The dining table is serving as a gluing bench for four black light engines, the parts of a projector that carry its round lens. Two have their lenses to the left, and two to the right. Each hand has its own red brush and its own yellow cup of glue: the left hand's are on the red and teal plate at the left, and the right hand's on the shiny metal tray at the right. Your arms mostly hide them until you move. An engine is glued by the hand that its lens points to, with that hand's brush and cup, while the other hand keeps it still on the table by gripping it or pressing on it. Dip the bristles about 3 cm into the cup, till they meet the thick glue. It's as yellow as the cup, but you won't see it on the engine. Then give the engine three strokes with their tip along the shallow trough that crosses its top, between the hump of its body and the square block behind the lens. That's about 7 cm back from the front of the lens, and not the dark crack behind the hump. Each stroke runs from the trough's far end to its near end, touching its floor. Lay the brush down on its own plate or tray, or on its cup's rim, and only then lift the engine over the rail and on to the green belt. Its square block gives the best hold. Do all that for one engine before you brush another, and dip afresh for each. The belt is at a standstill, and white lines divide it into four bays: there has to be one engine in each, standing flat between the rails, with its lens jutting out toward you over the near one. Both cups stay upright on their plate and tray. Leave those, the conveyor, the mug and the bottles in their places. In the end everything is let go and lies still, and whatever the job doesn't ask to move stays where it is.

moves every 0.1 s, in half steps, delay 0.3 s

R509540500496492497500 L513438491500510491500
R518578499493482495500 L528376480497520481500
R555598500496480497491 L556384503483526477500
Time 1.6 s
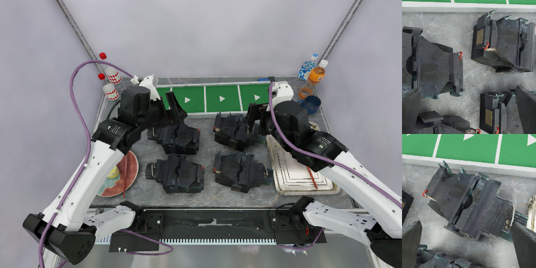C560 R539644350483542589599511514085 L471645352541551576587453484084

R583580503507478501491 L577422529468530474500
R601546506523478505476 L598520542450532479483
R601526511535474506482 L612582546438536482483
R600522516541472500471 L620594542439536481470
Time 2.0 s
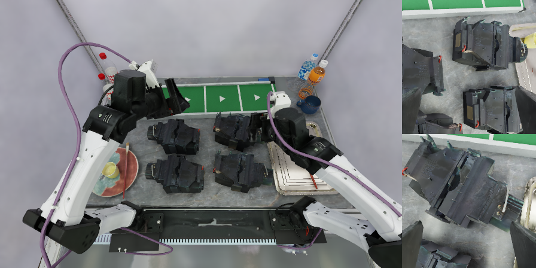C560 R549663349483552584599508515077 L478627354552547571581446477084

R600524521542470493482 L627564538449538473482
R605530521539472488480 L630552543456536469470
R610530522536476483491 L632560542456536469482
R593534520528478485494 L617604539452530478471
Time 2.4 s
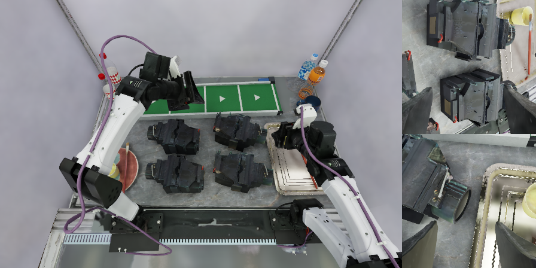C560 R572674350485544589599510512043 L494646365563565543576436487051

R576538518519482485500 L601640536448526485482
R537518514517482489500 L568622516459518491471
R514494513517482489500 L543580504471512493482
R498476513519484490500 L521514493486508492490
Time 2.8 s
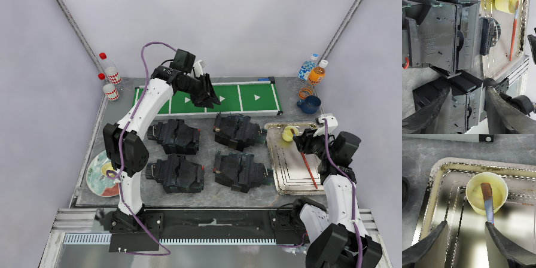C560 R592685351487540591599508511035 L512664375573566519568427493018

R496478509514488492500 L515466494500506487500
R497484506511490494500 L512456498502504487500
R497488504507492496500 L511466494501504490500
R497490504507494496500 L509466495501504490500
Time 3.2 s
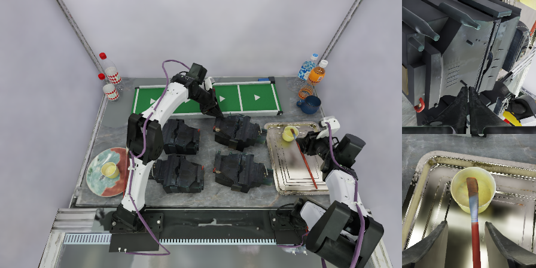C560 R594686352483536592599504517035 L516679375572569507569427500000

R500492504505496497500 L509466495501504490500
R499494503 L508470498502504492500
L505478497502502495500
L503486496
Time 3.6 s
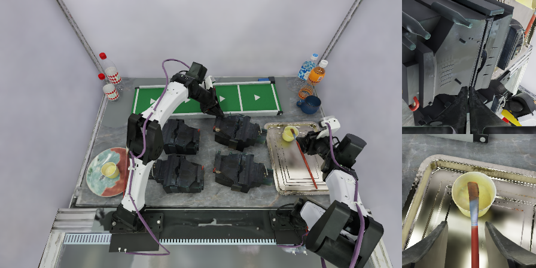C560 R593685353481534592598502519035 L517677375574567506567426500000

L498496496
L498498496
hold
hold
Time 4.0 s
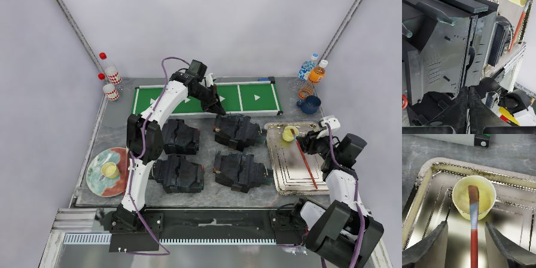C560 R593685353481534592598502520035 L518675375576565506565424499000

hold
R504506503504500498500
R507512505506502494500
R510532506505502497500
R510548506502502499500
R510546506498502501500
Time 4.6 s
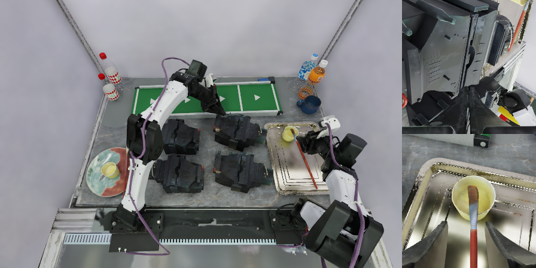C560 R594685353481533593598501520035 L518675375576565506565424499000

R508536507
R507512508
R506502506
R504496503
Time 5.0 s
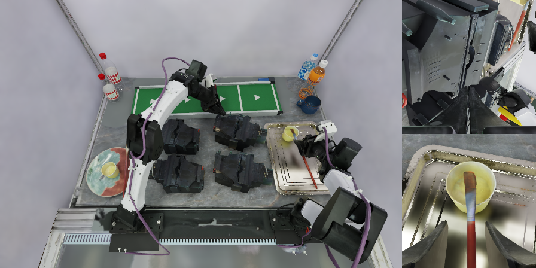C560 R594693353481535592598504519035 L518675375576565506565424499000

R501496502
L498506501
L498506501
L498506501
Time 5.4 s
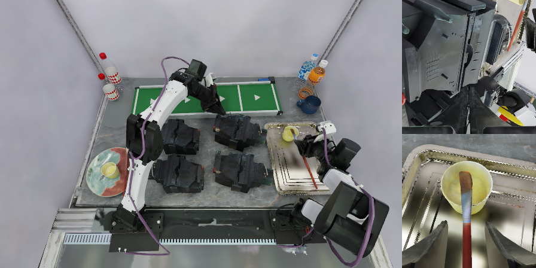C560 R595693354482533593598502518035 L518674375576565506565424499000

L500506500
L500504500
hold
hold
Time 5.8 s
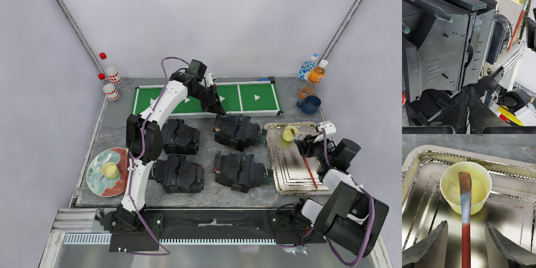C560 R595694354482533593598501518035 L518674375576565506565424499000

hold
R499510503502500499500
R499522503505500497500
R499534503
R502538504502500499500
R504526507502500499500
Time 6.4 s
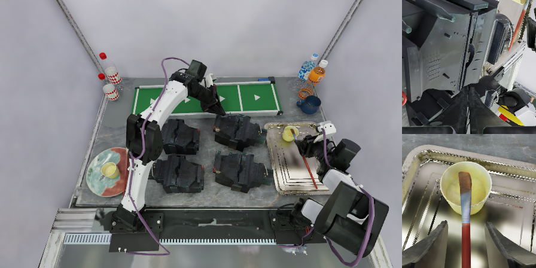C560 R595695353482533593598501518035 L517675375576565506565424499000

R507520508502500499500
R504512507
R502508504
hold
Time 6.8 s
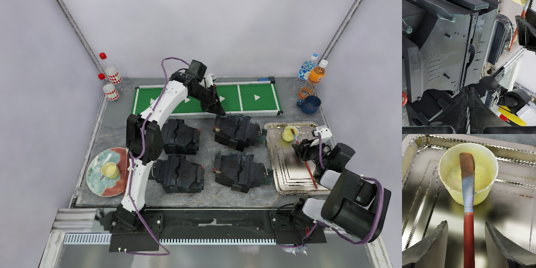C560 R595701353482534592598502518035 L517675375575565506566424499000

hold
hold
hold
hold
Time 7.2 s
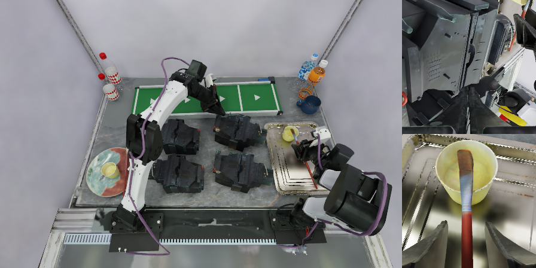C560 R595702353482533593598502518035 L517675375575565506566424499000

hold
hold
hold
hold
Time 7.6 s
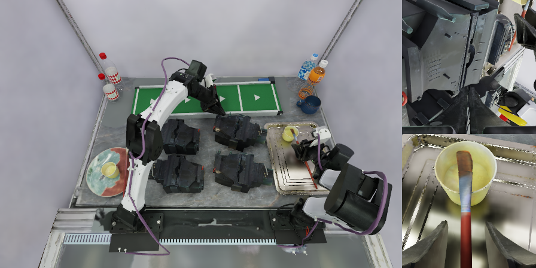C560 R595702353482533593598502518035 L517675375575565506566424499000

R500500500500500500465
R500500500500500500465
R500500500500500500478
R500500500500500500492
R500500500500500500492
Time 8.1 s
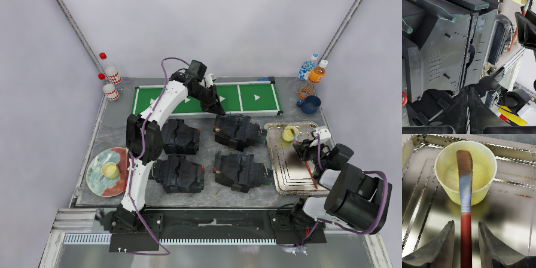C560 R595702353482533592598502519009 L517675375575565506566424499000

R500500500500500500492
R499502498495500503492
R498502496491500505492
R503486501487500505492
R508470507482500505492
R517430507479502495492
R525394505477502483492
R524392494461498471492
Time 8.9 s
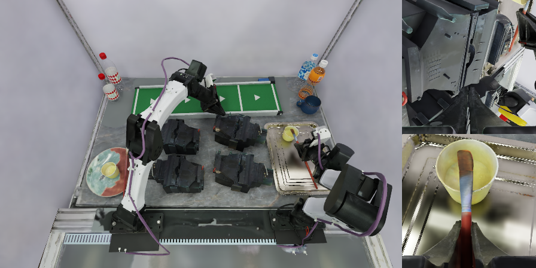C560 R595701354481537591598504519009 L517675375575565506565424499000

R517412482442494463492
R509456470418490462492
R505486459405490463492
R503502455398490462492
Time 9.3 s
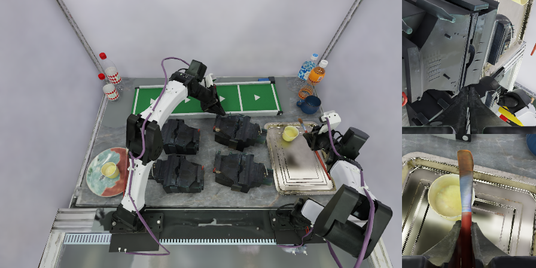C560 R600681358485543589597491521009 L517675375575565506565424499000

R502498453396488459492
R502490458399488457492
R504480461401486456492
R502496465402486458493
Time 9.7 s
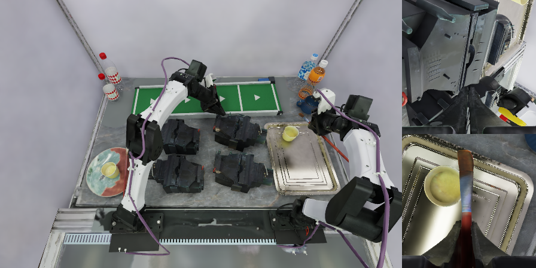C560 R599677360489576564593485534008 L517675375575565506565424499000

R498510467401486460492
R495528462411488466493
R496534459422490474492
R504514452446494479493
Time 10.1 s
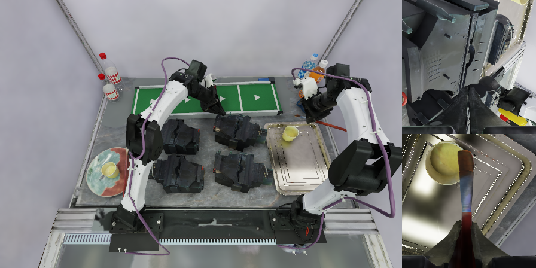C560 R597677365500596527586486549008 L517675375575565506565424499000

R508490457466500484493
R509472463482502487493
R507466471490502490493
R505470477493502492493
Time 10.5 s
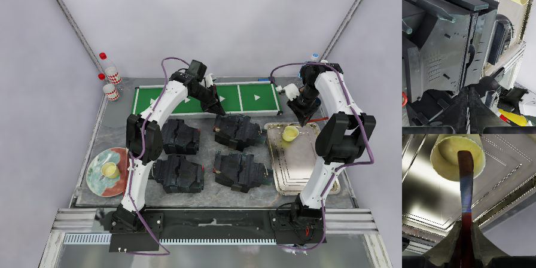C560 R596685364506600499582496557008 L517675375575565506565424499000

R504474478493502492493
R503476480494502494493
R500480484495502496493
R501486488
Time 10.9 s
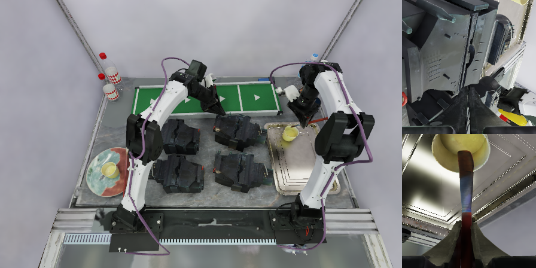C560 R597683362509600495582495557008 L517675375575565506565424499000

R501492493
R501494497
R500496500
R499496503
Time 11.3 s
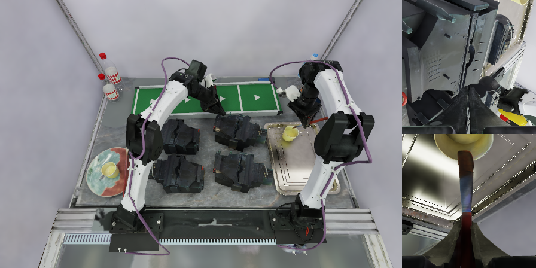C560 R597682360510599493582495557008 L517675375575565506565424499000

R499496503
R499496503
R499498503
R499498503
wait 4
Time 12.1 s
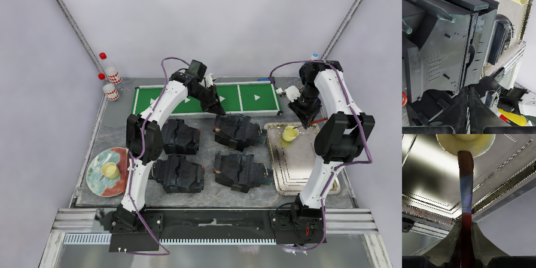C560 R597681359511599493582495556008 L517675375575565506565424499000

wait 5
R498522501 L501512502
R496544500 L501524502500502500500
R493564499 L502538504
R492574498 L502552499498504501500
R494566501 L502554499
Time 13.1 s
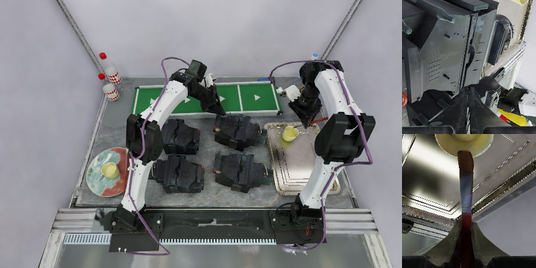C560 R597682360511599494582494556008 L518675375576565507565424499000

R496558505 L500552500
R497546504 L501546502
R499538503 L500544500
R497532499 L500542500
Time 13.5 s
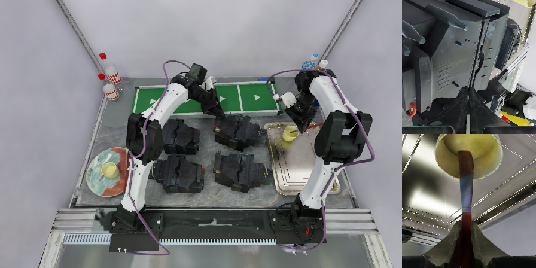C560 R596692359511599493582495557008 L518680375575565506566424499000

R498530496 L497542499
R498526492 L497542499
R498524492 L497542499
R498524492 L497540499
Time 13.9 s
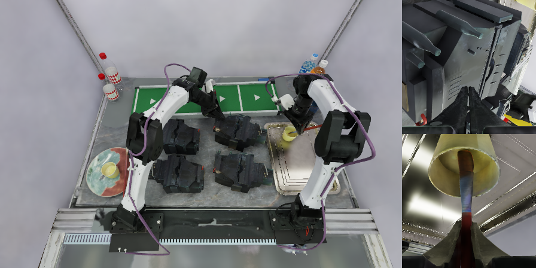C560 R596695360511599495582494557008 L518684375575565506565424499000

R498524492 L496538497
R498520492 L496534497
R498518492 L496530497
R498494496 L496526497
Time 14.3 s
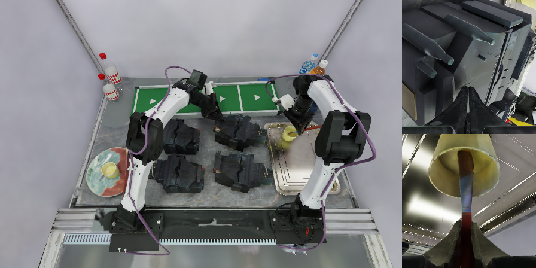C560 R596695360511599495582494557008 L518687375576565506565424498000

R498468501497500499493 L496524497
R500440500497498495493 L495524496496506500500
R500416500498496488493 L495524496496506500500
R470400491506484474493 L495524496496504500500
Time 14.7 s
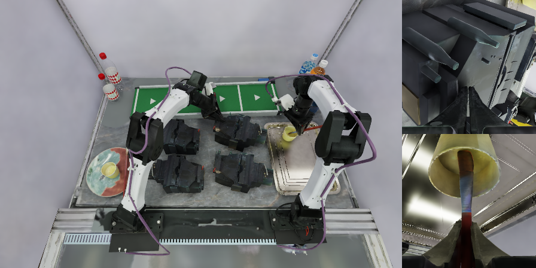C560 R596695360511599496582493557008 L518688376576565507565424498000

R441390484515474460493 L495522496
R397386478530460447493 L495518496
R371384481547452440493 L495518498
R361406480553450439493 L493518499
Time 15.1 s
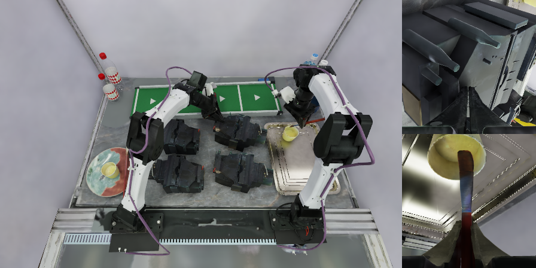C560 R592683363520598502577483562008 L518688375576564506564424496000

R364428488556452440493 L493516499
R377470501552462449493 L493516499498498505500
R388500508546468459493 L494516501498498505500
R426530511534482470493 L493516499497498506500
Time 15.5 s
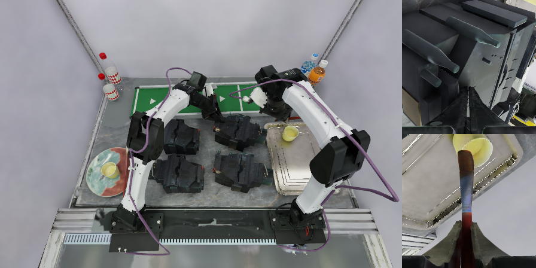C560 R566667358536586535545451575008 L518688375578563504563422496000

R454546516525492479493 L493516499497498506500
R483546518517502486493 L494514501498498505500
R494542519512504489493 L496514500498498505500
R502528520509506491493 L495514498498498505500
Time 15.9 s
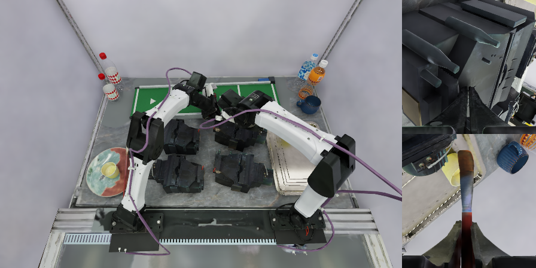C560 R550669356539574555522434572008 L518688375578562504563422496000

R500522516507504492493 L495512498498498505500
R500516513504504491493 L495512498498498505500
R503516510501504490493 L495512498
R505518509501502488493 L495512498
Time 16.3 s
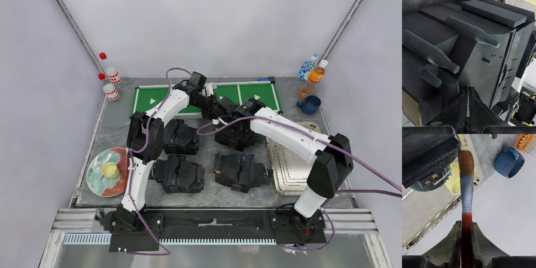C560 R549672357540571558523431569008 L518688375578562504563422496000

R505516509501502488493 L495512498
R504514507500502491493 L495512498
R504510503501502493493 L495512498
R503504501 L495512498
